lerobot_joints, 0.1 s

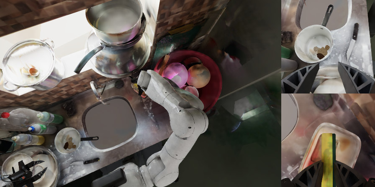R joints -123 58 95 -97 93 30 30, 466 -309 152, 24 5 -97, 76 -64 16, 13. L joints 71 55 -40 -114 -64 -34 -60, 235 374 221, 18 -50 -85, -98 -8 -16, 42. Camera 170 -169 1159, 24 -11 -96, -39 -92 0
{"right_j1.pos": -122.6, "right_j2.pos": 57.5, "right_j3.pos": 95.0, "right_j4.pos": -96.8, "right_j5.pos": 93.3, "right_j6.pos": 30.0, "right_j7.pos": 29.7, "right_grip.pos": 15, "left_j1.pos": 71.4, "left_j2.pos": 55.0, "left_j3.pos": -40.3, "left_j4.pos": -114.1, "left_j5.pos": -64.5, "left_j6.pos": -34.2, "left_j7.pos": -60.2, "left_grip.pos": 47}

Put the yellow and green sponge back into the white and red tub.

{"right_j1.pos": -128.0, "right_j2.pos": 57.8, "right_j3.pos": 96.3, "right_j4.pos": -94.3, "right_j5.pos": 96.3, "right_j6.pos": 30.9, "right_j7.pos": 26.6, "right_grip.pos": 7, "left_j1.pos": 71.4, "left_j2.pos": 55.0, "left_j3.pos": -40.3, "left_j4.pos": -114.1, "left_j5.pos": -64.5, "left_j6.pos": -34.2, "left_j7.pos": -60.2, "left_grip.pos": 48}
